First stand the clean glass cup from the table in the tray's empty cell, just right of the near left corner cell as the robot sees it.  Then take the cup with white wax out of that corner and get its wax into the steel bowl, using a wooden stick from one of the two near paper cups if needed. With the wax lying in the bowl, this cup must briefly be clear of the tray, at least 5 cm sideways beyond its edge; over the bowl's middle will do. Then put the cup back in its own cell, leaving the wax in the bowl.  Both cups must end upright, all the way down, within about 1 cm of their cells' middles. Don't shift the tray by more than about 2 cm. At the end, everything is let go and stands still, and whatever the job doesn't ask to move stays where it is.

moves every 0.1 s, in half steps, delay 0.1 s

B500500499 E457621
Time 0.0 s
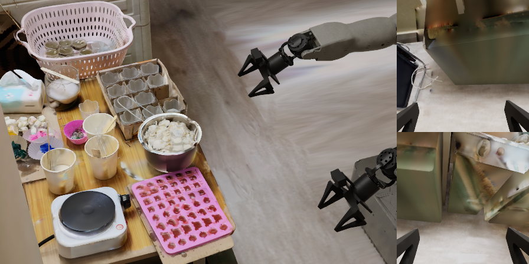C543 R536829661420558484469484594090e684803700 L583833524427561469471514595089e725803577 E499536

R498496499 L504508506 E457620
R498496501 L504508507 E478574
L503506507 E500516
L502504502
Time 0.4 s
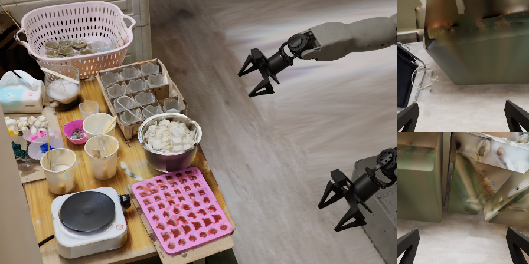C543 R536829661420558484469484594090e684802700 L583833524427561469471514595089e725803577 E491558

R500484500e500486500 L502488500e502486500
R500472500e502472500 L502474500e502472500
R500460500e500460500 L500462502e500460500
R500456500e500456500 L500456502e500456500
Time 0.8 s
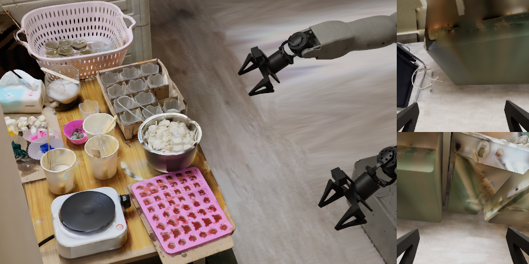C543 R536826661420558484469484594090e684799700 L583829524427561469471514595089e725800577 E491558

R500454500e500456500 L500454502e500456500
R500454500e500454500 L500456500e500454500
R500454500e500454500 L500458500e500454500
R500454500e500454500 L500456500e500454500
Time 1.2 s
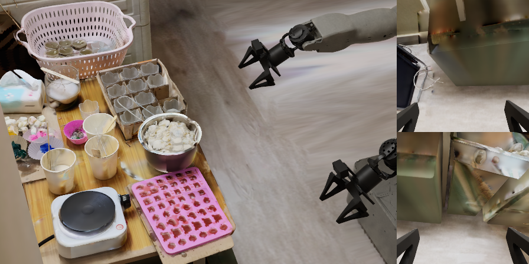C543 R536819661420558484469484594090e684792700 L583822524427561469471514595089e725793577 E491558

R500454500e500456500 L502456502e500456500
R500454500e500456500 L502456502e502456500
R500454500e500456500 L500456500e500456500
R500454500e500454500 L500456500e500454500
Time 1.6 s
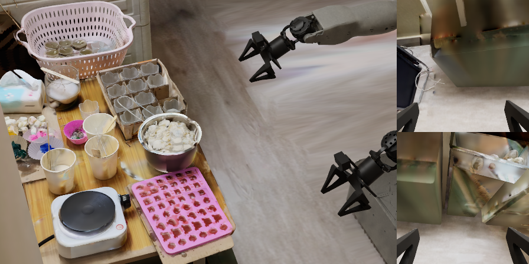C543 R536812661420558484469484594090e684785700 L583816524427561469471514595089e725786577 E491558

R500454500e500454500 L500456500e500454500
R500454500e500456500 L500456500e500456500
R500454500e500456500 L500456502e500456500
R500454500e500456500 L500456502e500456500
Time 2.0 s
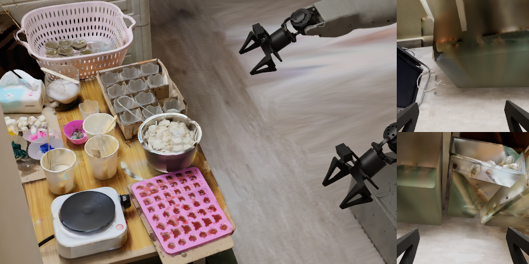C543 R536806661420558484469484594090e684779700 L583809524427561469471514595089e725780577 E491558

R500454500e500454500 L500454500e500454500
R498454500e498454500 L500454500e500454500
R498454500e498454500 L500454500e500454500
R500454500e500456500 L500456500e500456500
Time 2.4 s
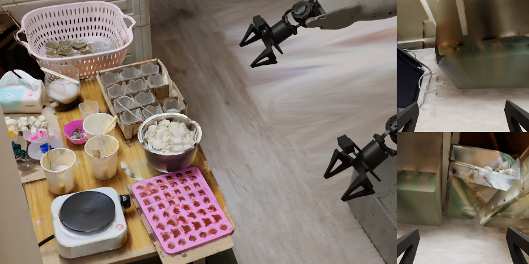C543 R536799661420558484469484594090e684772700 L583802524427561469471514595089e725773577 E491558

R500456500e500456500 L500456502e500456500
R500456500e500456500 L500456500e502456500
R500454500e500454500 L500454500e500454500
R500456500e500454500 L500454500e500454500
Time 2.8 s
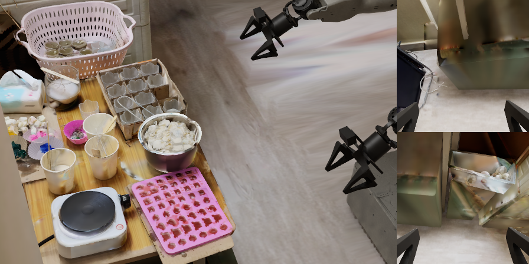C543 R536791661420558484469484594090e684764700 L583795524427561469471514595089e725765577 E491558

R500456500e500454500 L502456500e502454500
R500456500e500456500 L500456500e500456500
R500456500e500456500 L500456500e500456500
R500456500e500456500 L500454500e500456500
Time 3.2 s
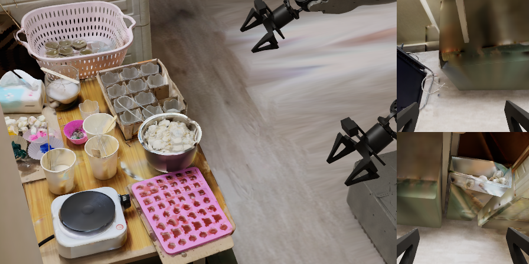C543 R536784661420558484469484594090e684757700 L583787524427561469471514595089e725758577 E491558

R500456500e500454500 L500454500e500456500
R500456500e500454500 L500456500e500454500
R500454500e500454500 L500454500e500454500
R500454500e500456500 L500456500e500456500
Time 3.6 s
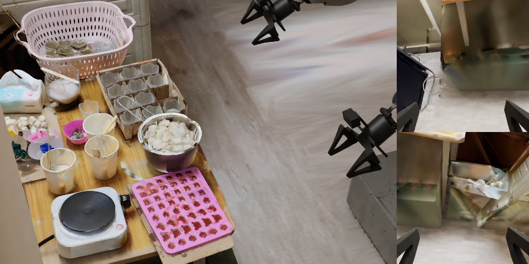C543 R536777661420558484469484594090e684750700 L583780524427561469471514595089e725751577 E491558

R500454500e500456500 L500456500e500456500
R500456500e500456500 L500454500e500456500
R500456500e500454500 L500454500e502454500
R500456500e500454500 L500454500e500454500
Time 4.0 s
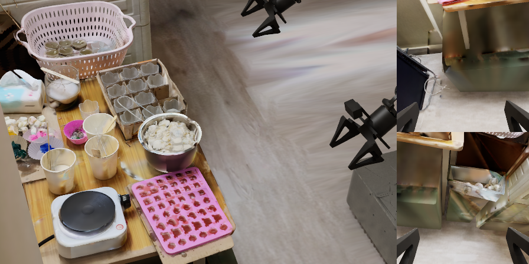C543 R536770661420558484469484594090e684743700 L583774524427561469471514595089e725744577 E491558

R500454500e500454500 L500454500e500454500
R500454500e500456500 L500456500e500456500
R500454500e500456500 L500456500e500456500
R500456500e500456500 L500456500e500456500
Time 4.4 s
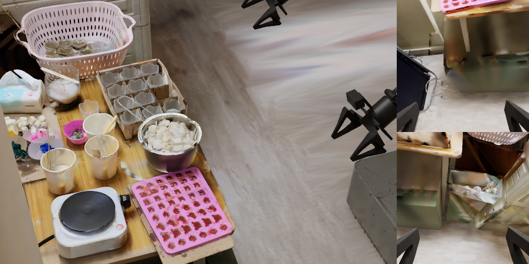C543 R536763661420558484469484594090e684736700 L583767524427561469471514595089e725737577 E491558

R500456500e500454500 L500454500e500454500
R500456500e500454500 L500454500e500454500
R500454500e500456500 L500454500e500456500
R500454500e500456500 L500456500e500456500
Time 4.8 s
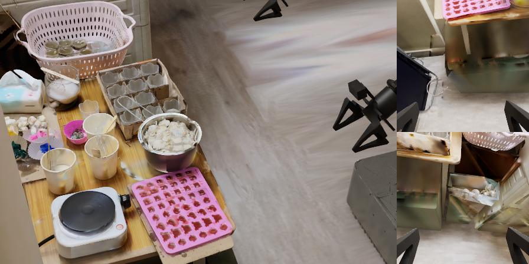C543 R536757661420558484469484594090e684730700 L583760524427561469471514595089e725731577 E491558

R500466500e500466500 L500466500e500466500
R500480500e500478500 L500478500e500478500
R500492500e500488500 L500490500e500490500
Re500492500 Le500492500
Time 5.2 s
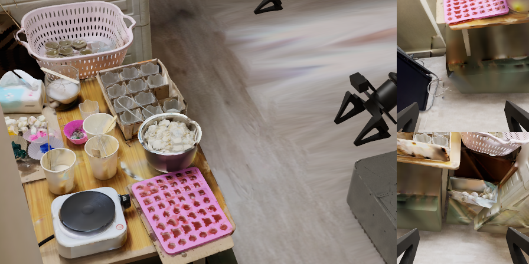C543 R536752661420558483469484594090e683726700 L583756524427562469471514595089e725726577 E491558

Re500492500 Le500492500
Re500492500 Le500492500
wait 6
B505501500
B510502500
B515502500
B518503500
B519504500
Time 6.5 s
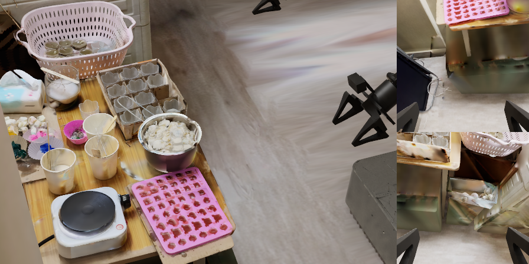C543 R534752660420558483469484594090e681726699 L581756523428562469471514595089e723726576 E491558

B519504500
B519504500
B519504500
B519504500
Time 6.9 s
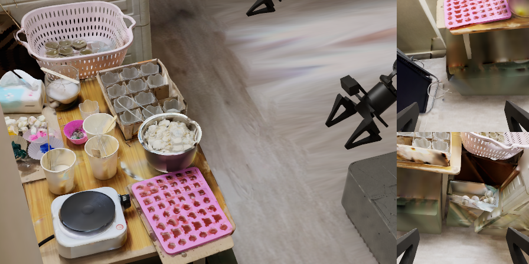C543 R529752657420558483469484594090e677726697 L576756521428562469471514595089e718726574 E491558

B519504500
B519504500
B519504500
B519504500
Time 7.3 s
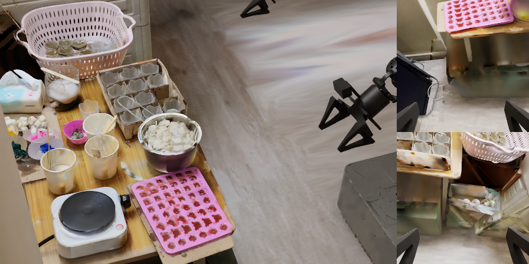C543 R525752655420558483469484594090e673726695 L572756519428562469471514595089e714726572 E491558

B519504500
R500496500 B519504500
B519505500
B519505500
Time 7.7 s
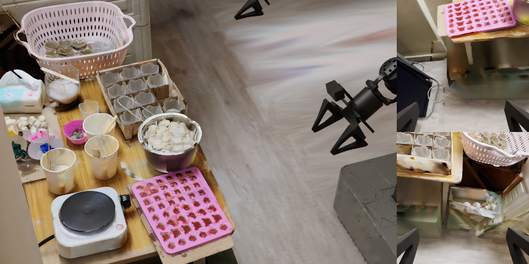C543 R521752653420558483469484594090e669726693 L568756517428562469471514595089e710726570 E491558

B520505500
B520504500
B520504500
B519504500
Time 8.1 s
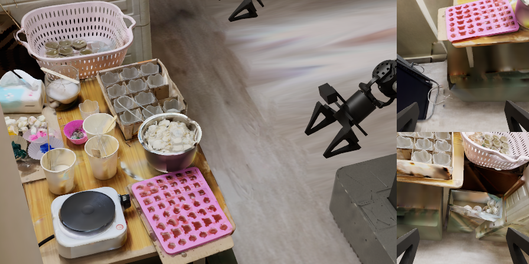C543 R516752650420558483469484594090e664726690 L563756514428562469471514595089e705726567 E491558

B519504500
B519504500
B519504500
B519504500
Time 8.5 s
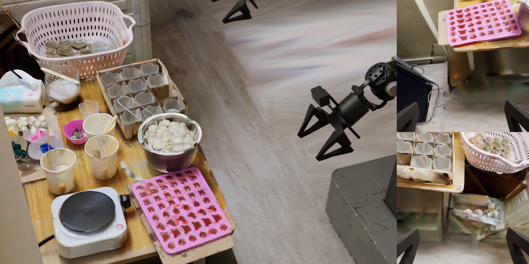C543 R512752648420558483469484594090e660726688 L559756512428562469471514595089e701726565 E491558

B519504500
B519504500
B519504500
B519504500
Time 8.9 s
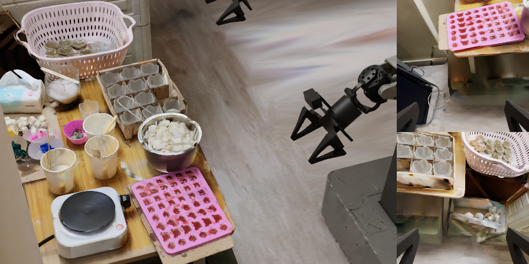C543 R508752646420558483469484594090e655726685 L554756509428562469471514595089e696726562 E491558

B519504500
B519504500
B519504500
B519504500
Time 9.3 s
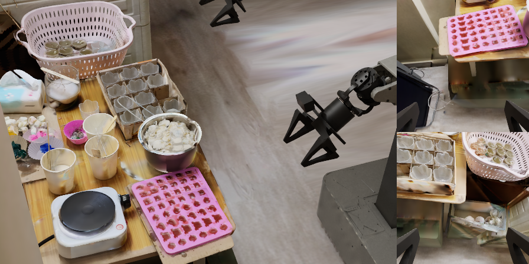C543 R503752644420558483469484594090e651726683 L550756507428562469471514595089e692726560 E491558

B519504500
B519505500
B519505500
B519505500
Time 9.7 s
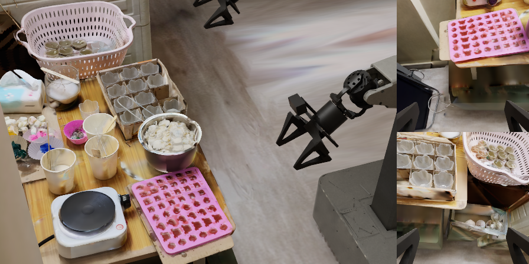C543 R499752641420558483469484594090e647726681 L546756505428562469471514595089e688726558 E491558

B520504500
B520504500
B520504500
B519504500
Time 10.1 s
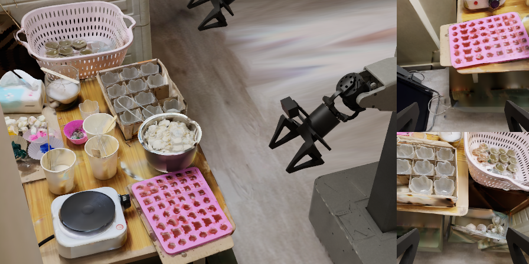C543 R495752639420558483469484594090e642726678 L541756502428562469471514595089e683726555 E491558

B519504500
B519504500
B519504500
B519504500
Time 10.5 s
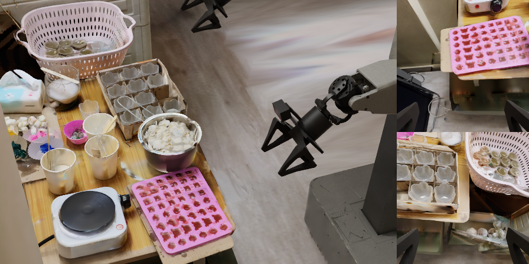C543 R490752637420558483469484594090e638726676 L537756500428562469471514595089e679726553 E491558

B519504500
B519504500
B519504500
B519504500
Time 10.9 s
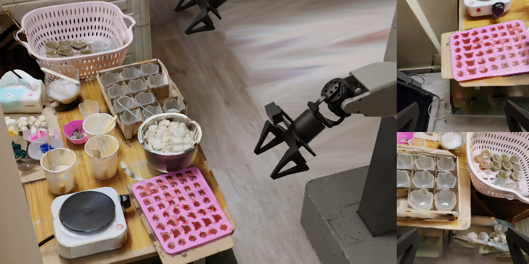C543 R486752635420558483469484594090e634726674 L533756498428562469471514595089e675726551 E491558

B519504500
B519504500
B519504500
B519504500
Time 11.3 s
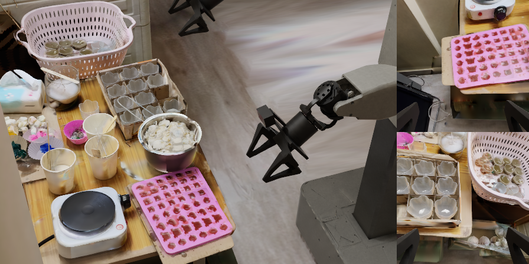C543 R482752632420558483469484594090e629726672 L528756496428562469471514595089e670726549 E491558

B519504500
B519505500
B519505500
B519505500
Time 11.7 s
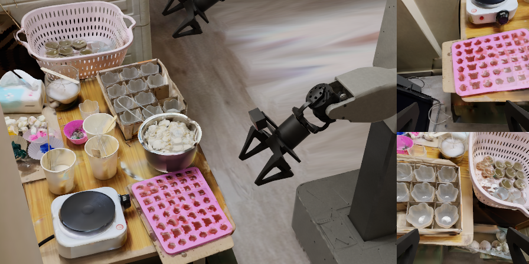C543 R477752630420558483469484594090e625726669 L524756493428562469471514595089e666726546 E491558

B519504500
B519504500
B519504500
B519504500
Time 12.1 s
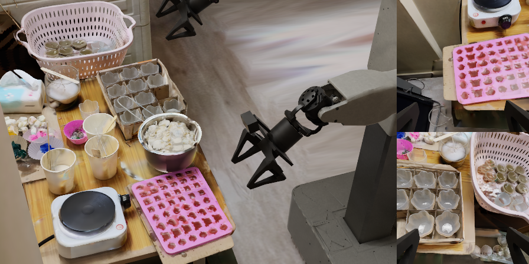C543 R473752628420558483469484594090e621726667 L520756491428562469471514595089e662726544 E491558

B520504500
B520504500
B519504500
B519504500
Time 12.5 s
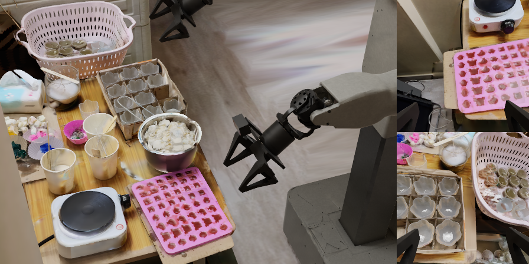C543 R468752625420558483469484594090e616726665 L515756489428562469471514595089e657726542 E491558

B519504500
B519504500
B519504500
B519504500
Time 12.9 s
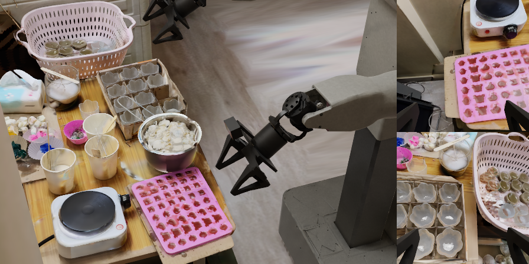C543 R465752623420558483469484594090e612726663 L512756487428562469471514595089e654726540 E491558

B519504500
B519504500
B519504500
B519504500
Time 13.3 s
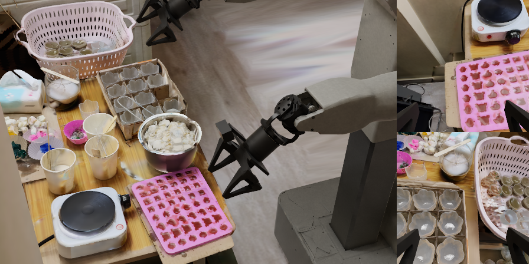C543 R460752621420558483469484594090e608726660 L507756485428562469471514595089e649726537 E491558

B519505500
B519505500
B519505500
B520504500
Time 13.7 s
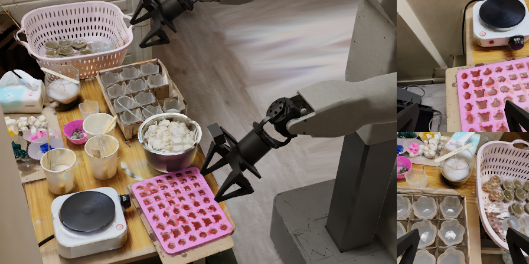C543 R456752619420558483469484594090e604726658 L503756482428562469471514595089e645726535 E491558

B520504500
B520504500
B519504500
B519504500
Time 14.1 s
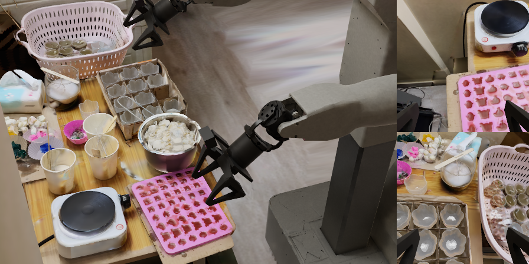C543 R451752616420558483469484594090e599726656 L498756480428562469471514595089e640726532 E491558

B519504500
B519504500
B519504500
B519504500
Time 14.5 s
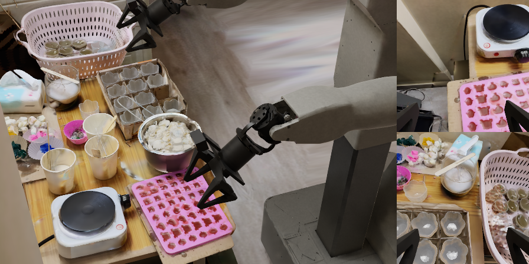C543 R447752614420558483469484594090e594726653 L494756477428562469471514595089e636726530 E491558

B519504500
B519504500
B519504500
B519504500
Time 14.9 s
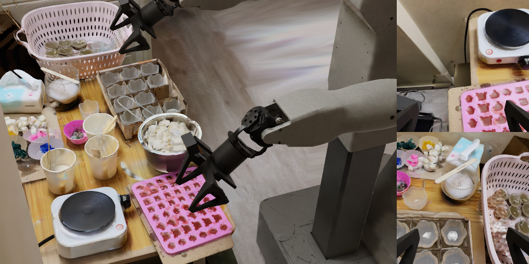C543 R442752612420558483469484594090e590726651 L489756475428562469471514595089e631726528 E491558

B519504500
B519504500
B519504500
B519505500
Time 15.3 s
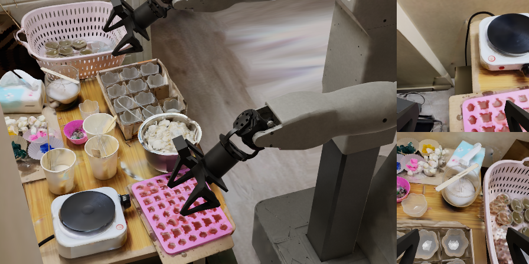C543 R438752609420558483469484594090e586726649 L485756473428562469471514595089e627726526 E491558

B519505500
B519505500
B520504500
B520504500
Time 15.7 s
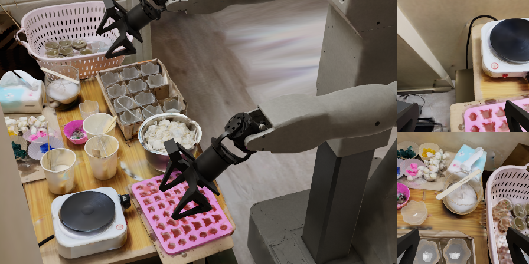C543 R434752607420558483469484594090e582726647 L481756471428562469471514595089e623726524 E491558

B519504500
B519504500
B519504500
B514503500
